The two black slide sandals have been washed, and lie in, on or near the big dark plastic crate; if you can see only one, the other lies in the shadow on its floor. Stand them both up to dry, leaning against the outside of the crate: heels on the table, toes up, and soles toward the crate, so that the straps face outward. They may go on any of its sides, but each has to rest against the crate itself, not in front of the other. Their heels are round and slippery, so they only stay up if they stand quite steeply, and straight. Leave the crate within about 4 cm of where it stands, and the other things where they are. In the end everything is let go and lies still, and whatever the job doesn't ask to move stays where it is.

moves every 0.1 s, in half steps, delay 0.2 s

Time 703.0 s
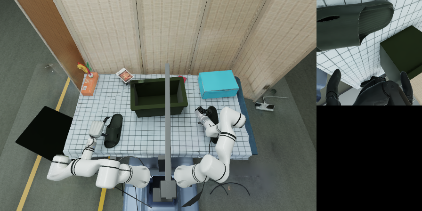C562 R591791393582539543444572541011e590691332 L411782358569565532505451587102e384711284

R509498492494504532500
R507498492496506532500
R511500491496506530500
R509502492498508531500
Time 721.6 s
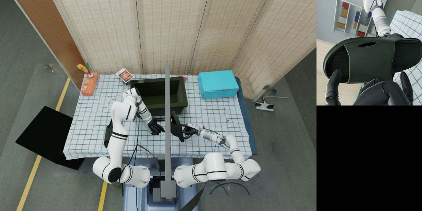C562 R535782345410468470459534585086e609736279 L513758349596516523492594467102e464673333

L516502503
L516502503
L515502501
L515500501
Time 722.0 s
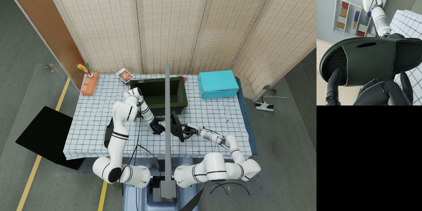C562 R535782345410468470459534585086e609736279 L515758350596516523492594467102e465675333

L516500503
L510500501
L504500499
hold
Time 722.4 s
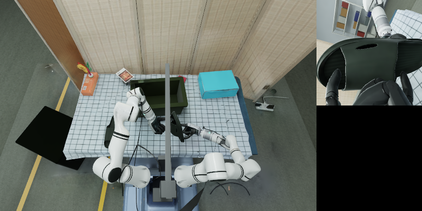C562 R535782345410468470459534585086e609736279 L518759350596516523492594467102e465676333

hold
L503500499500500500460
L503500499500500500460
L500500500500500500460
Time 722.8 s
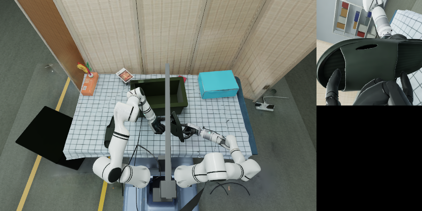C562 R535782345410468470459534585086e609736279 L518759350596516523492594467092e466676333

L500500500501500498460
L500500500501500498460
L500498500500500500460
hold
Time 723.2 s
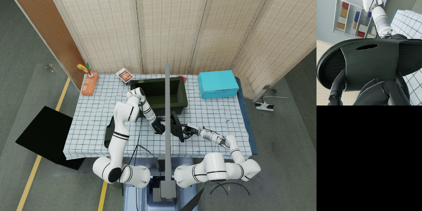C562 R535783345410468470459534585086e609736279 L518759350596516523492594467081e466676333

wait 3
R500500500500500500522
R500500500500500500522
R500500500500500500515
R501504498500498500505
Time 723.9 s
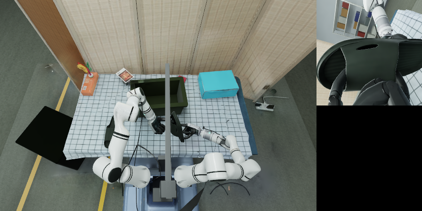C562 R535782345410468470459534585089e609736279 L518759350596516523492594467081e465676333

R501504498
hold
hold
hold
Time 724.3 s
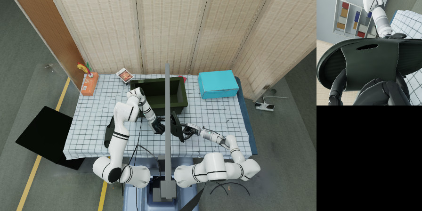C562 R535782345411467470459534585095e609737279 L518759350596516523492594467080e466676333

hold
R511504504
R521506507
R530504510
R537502510
R544498508 L501504504499492504490
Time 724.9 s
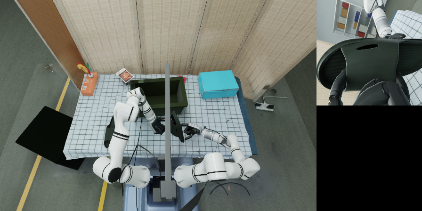C562 R538784346410468469459534585095e609737281 L518759350596516523492594467080e466675333

R547492505 L501506509497482508490
R555478499 L502504513497476509490
R561466495 L501504515496472511490
R541476497 L501502511497482508490
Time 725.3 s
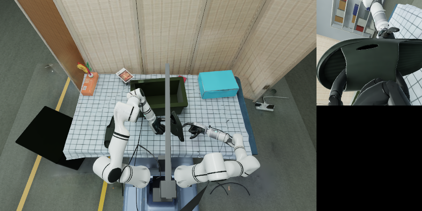C562 R548783347411467469459534584095e609735284 L518759351593520531491593465080e466674332

R534470492 L501502509497482508490
R541454484 L499504515498474512490
R535464491 L501500509499482508490
R514488496 L501500511499480508490
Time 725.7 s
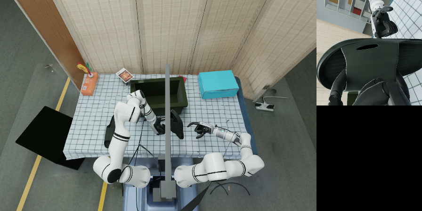C562 R557776345411467469458534584095e612731283 L518760354585528545490592461080e468669329

L501504515496470511490
L501504517496468513490
L501506517497470514490
L502508520497470514490
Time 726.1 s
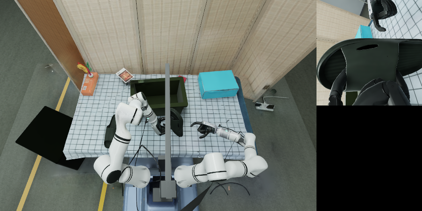C562 R560773345411467469458534584095e614729282 L518761356572536559491590457080e471665325

L502508520497470514490
L501508517497470514490
L501508515496470513490
L502504513497470514490
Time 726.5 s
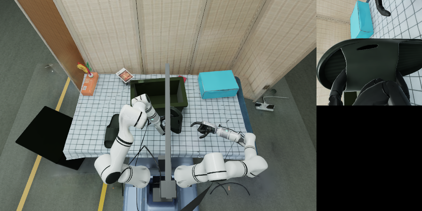C562 R560773345411467469459534584095e614729282 L518762360552545573493587452080e476662321

L502500513497470514490
L504502514497472514490
L503506518497472514490
L503512522497472514490
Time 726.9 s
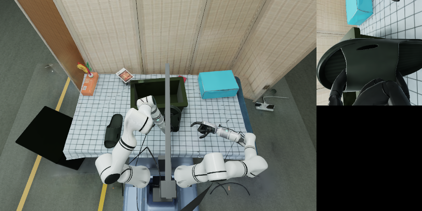C562 R560773345411467469459534584095e614729282 L518763363528552581496585447080e482661315

L503516522497474514490
L501512515499484508490
L500512513499492504490
L499512515498490506490
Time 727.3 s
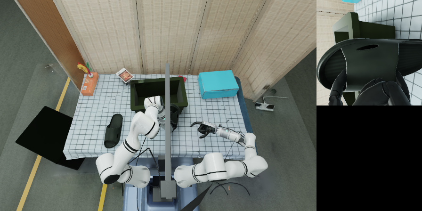C562 R560773345411467469459534584095e614729282 L519766367506556583499583444080e488665313

L497512514498490506490
L498512512499492504490
L496512511499492504490
L498512512499492504490
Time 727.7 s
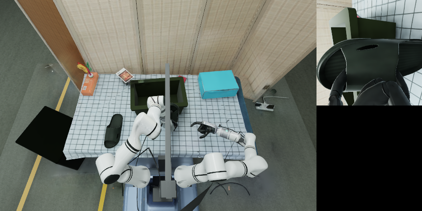C562 R560773345411467469459534584095e614729282 L519768369498557582501582443080e489668313

L497510509499494504490
L496506505
L497504503
L497502503
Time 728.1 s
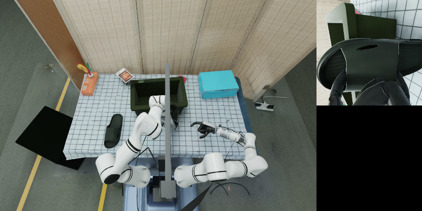C562 R560773345411467469459534584095e614729282 L519769371493558581502582442080e490670314

L497502503
L497502503
L495502503
hold
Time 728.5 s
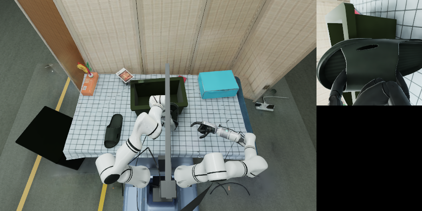C562 R560773345411467469459534584095e614729282 L519769371493558581502582442080e490670314

hold
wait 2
L500506500
L500512500
L501512498
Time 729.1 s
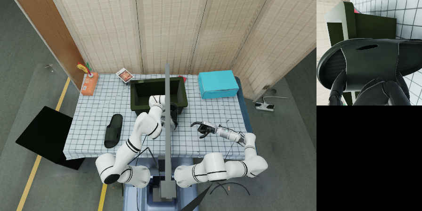C562 R560773345411467469459534584095e614729282 L518770371493558581502582442080e490671314

L503512497
L503512497
L503510497
L503510497
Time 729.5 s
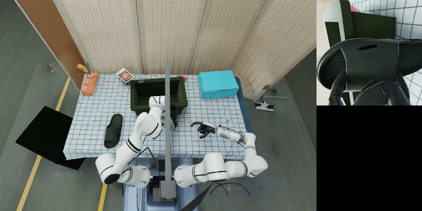C562 R560773345411467469459534584095e614729282 L518772371492557582501582443080e490672315

L503514497
L503512497
L500500500
hold
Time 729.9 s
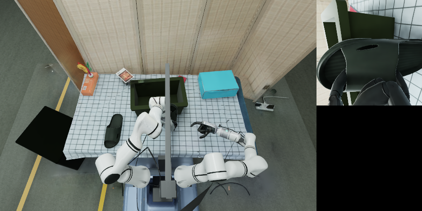C562 R560773345411467469459534584095e614729282 L518773371493557582501582443080e490672315

L501500498
hold
hold
L501500498500500500528
L501500498500500500528
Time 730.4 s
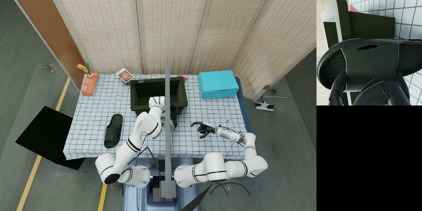C562 R560773345411467469459534584095e614729282 L518773372493557582502582443080e490672316

L501500498500500500516
L503500499500500500505
hold
hold
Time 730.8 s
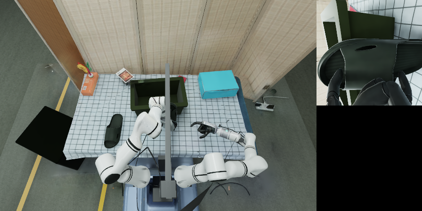C562 R560773345411467469459534584095e614729282 L518773372492557582502582443096e490672316

hold
L501492490
L503484480
L503476467
L503472461
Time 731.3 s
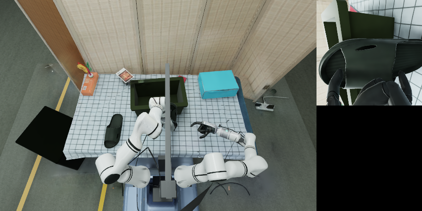C562 R560773345411467469459534584095e614729282 L518772370492557582502582443096e490671314

L492478455
L480486453
L466500470499488491500
L458508486499476483500
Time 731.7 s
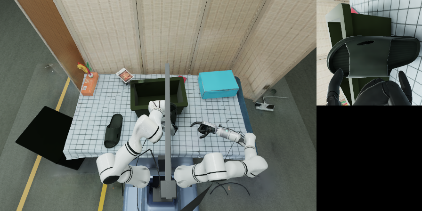C562 R560773345411467469459534584095e614729282 L517768362493557582501582443096e490664309

L448514499498468480500
L449516502498466480500
L450516504499466478500
L451514503497466478500
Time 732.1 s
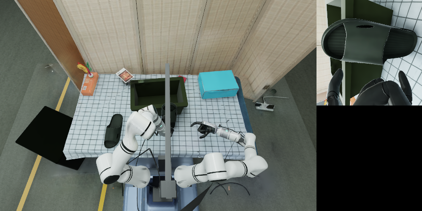C562 R560773345411467469459534584095e614729282 L509769359488558580519581444096e482658311

L448516506495464477500
L449516508495466477500
L447516508494464479500
L451516507495464477500
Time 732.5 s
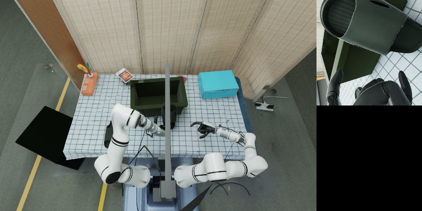C562 R560773345411467469459534584095e614729282 L500772361480561577544575451096e468657321

L451518507495466477500
L449518506495466477500
L452518505495466477500
L453520503496466475500
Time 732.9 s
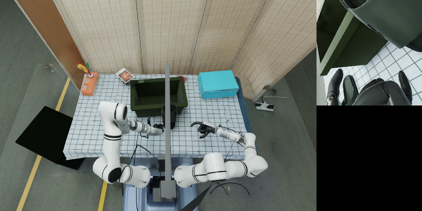C562 R560773345411467469459534584095e614729282 L490775363474566570565566462096e453662329

L453520503497466476500
L451520503495466477500
L452518499497468478500
L452518499499468478500
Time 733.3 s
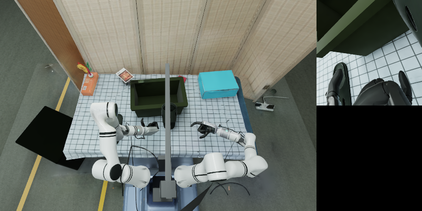C562 R560773345411467469459534584095e614729282 L480779364470572563582553478096e441671334

L451518494497466478500
L453516495499468477500
L452514492499468477500
L453512490499468478500
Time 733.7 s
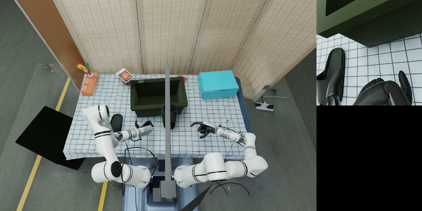C562 R560773345411467469459534584095e614729282 L471782364469577555592539498097e429683336

L455510489499466478500
L456508487499466478500
L454506485499468478500
L454504485499468478500
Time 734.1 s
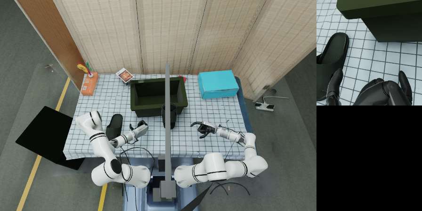C562 R560773345411467469459534584095e614729282 L461784362469582548595524520097e416695333

L454504485499468478500
L454502485501468479500
L457502484500466481500
L457502484499466478500
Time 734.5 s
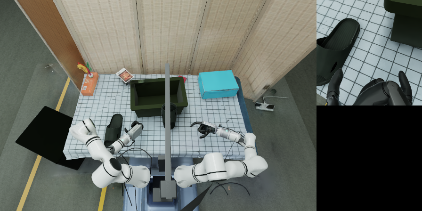C562 R560773345411467469459534584095e614729282 L452785359472587541591510541097e407704326

L457502484497468478500
L454502485498468480500
L456504485500468481500
L456506485501468479500
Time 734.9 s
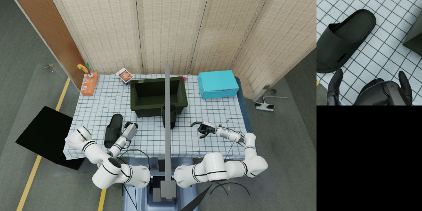C562 R560773345411467469459534584095e614729282 L444785356477591534579497561097e400712318

L454508487501466479500
L451508488501466479500
L451514488501468479500
L448516487500468481500
